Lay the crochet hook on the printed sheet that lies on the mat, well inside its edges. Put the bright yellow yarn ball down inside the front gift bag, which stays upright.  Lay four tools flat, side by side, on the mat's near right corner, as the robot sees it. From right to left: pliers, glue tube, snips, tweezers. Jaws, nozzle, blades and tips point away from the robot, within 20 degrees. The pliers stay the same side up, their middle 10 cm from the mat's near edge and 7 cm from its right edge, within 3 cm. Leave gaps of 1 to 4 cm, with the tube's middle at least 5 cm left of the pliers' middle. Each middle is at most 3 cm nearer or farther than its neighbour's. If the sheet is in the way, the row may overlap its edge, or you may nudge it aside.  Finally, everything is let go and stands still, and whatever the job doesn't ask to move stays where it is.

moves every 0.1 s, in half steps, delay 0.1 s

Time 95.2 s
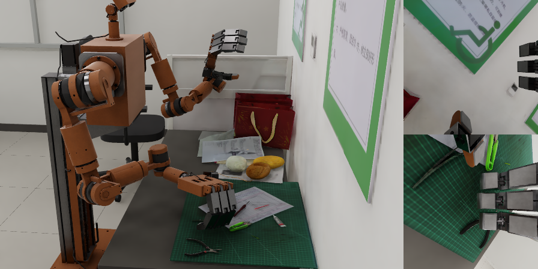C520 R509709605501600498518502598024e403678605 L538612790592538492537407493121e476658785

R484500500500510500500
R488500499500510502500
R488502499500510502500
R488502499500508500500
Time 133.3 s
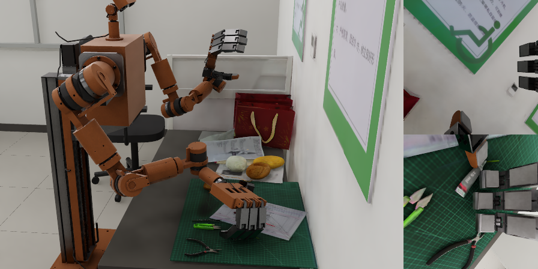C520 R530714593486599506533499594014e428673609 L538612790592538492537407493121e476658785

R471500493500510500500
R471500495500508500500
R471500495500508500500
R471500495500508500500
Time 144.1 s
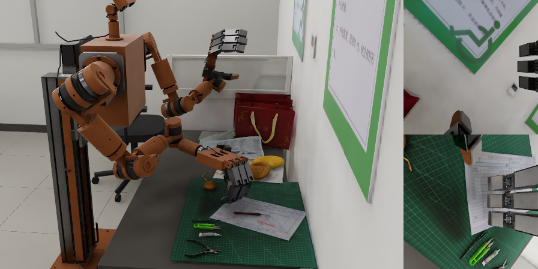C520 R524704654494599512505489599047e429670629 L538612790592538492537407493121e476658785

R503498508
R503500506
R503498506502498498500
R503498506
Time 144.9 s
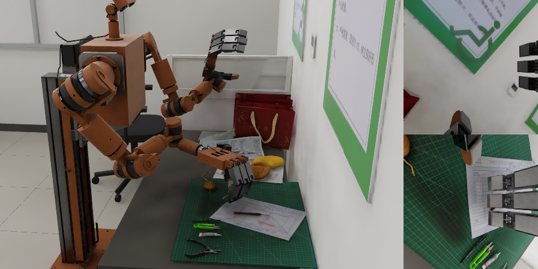C520 R525704656494599512503488599047e429669630 L538612790592538492537407493121e476658785

R503498506
R503498506
R502500504
Re490502503
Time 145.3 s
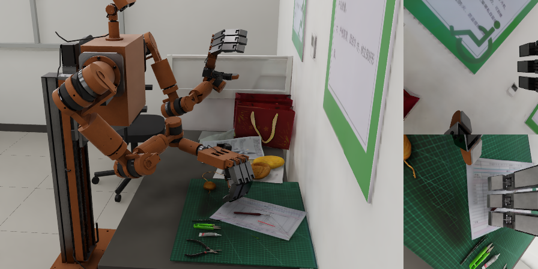C520 R525704657494599512502488599047e429669630 L538612790592538492537407493121e476658785

Re490502503
hold
hold
hold
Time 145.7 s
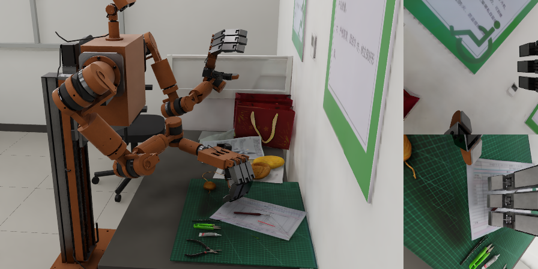C520 R525704658494599512502488599047e428669631 L538612790592538492537407493121e476658785

R500510500500498498500
R500522500
R498526500
R498520500
R500516500
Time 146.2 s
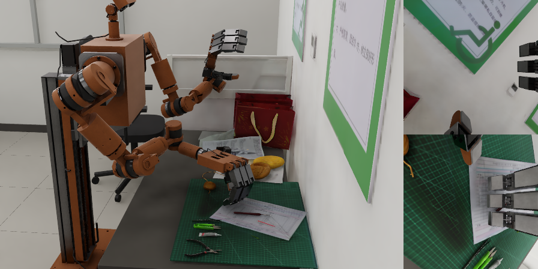C520 R525708658495599512501488599047e428669631 L538612790592538492537407493121e476658785

R500512500
R500508500
R498502504500496500500
R497500506
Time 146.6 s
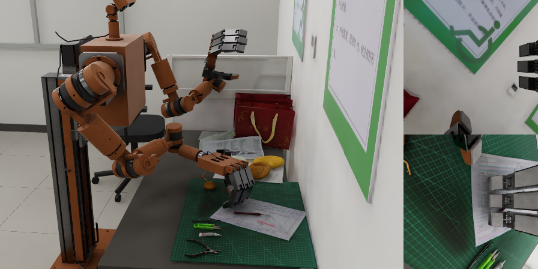C520 R525710658494599512501488599047e428669631 L538612790592538492537407493121e476658785

R493500513500490500500
R490500517500484500500
R486502518500478500500e463518474
R486502516500478500500e459520472
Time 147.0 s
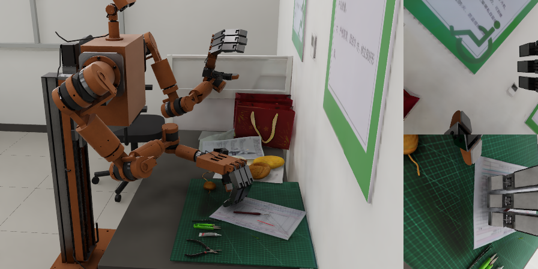C520 R524710661493599512491488599047e425671628 L538612790592538492537407493121e476658785

R489502509500484500500
R489502509500484500500
R489500511500482500500
R489502509500484500500
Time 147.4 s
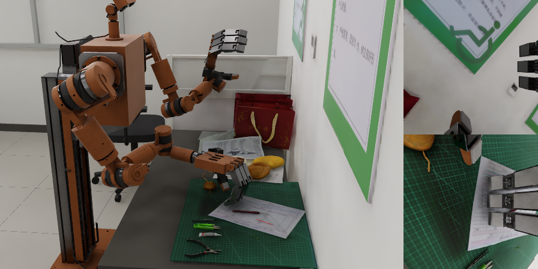C520 R521710664492599511478488597047e419674622 L538612790592538492537407493121e476658785

R492502505500490500500e473506493
R492500501500486500500e466508484
R490500497500482500500
R489502495500484500500
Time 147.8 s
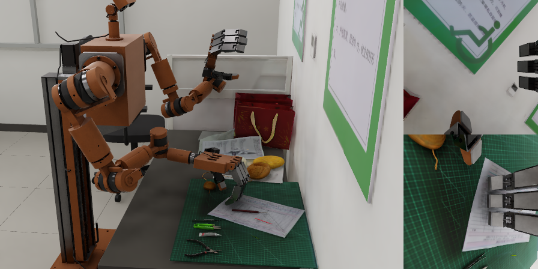C520 R519710665491599510468488594047e414676617 L538612790592538492537407493121e476658785

R493502493500486500500
R495502492500488500500
R495502492500490500500e474504483
R495500492500490500500e470504487
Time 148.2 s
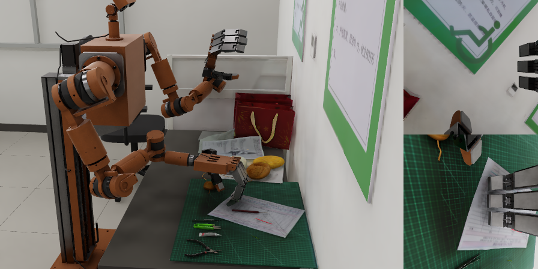C520 R518710664490599509459488590047e411677609 L538612790592538492537407493121e476658785

R493500495500490502500
R496502496500494502500
R498502496500496500500
R497500494500494500500
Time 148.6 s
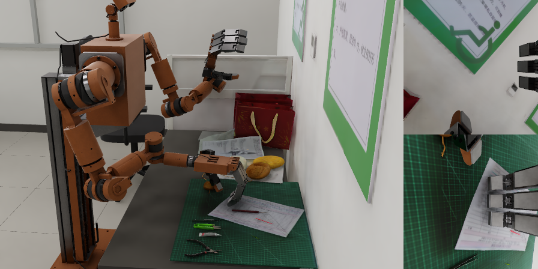C520 R517710663489599508454488588047e408678606 L538612790592538492537407493121e476658785

R497500494500492500500
R495502494500492500500e485500488
R495500494498494500500e485500490
R495500494498494500500
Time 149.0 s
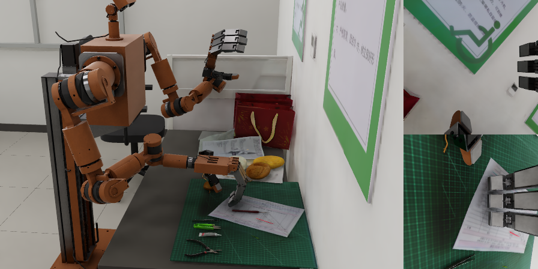C520 R516710662488599508449488585047e406678603 L538612790592538492537407493121e476658785

R498500496500492500500
R498502496
R498502496500496500500
R498500496500494500500
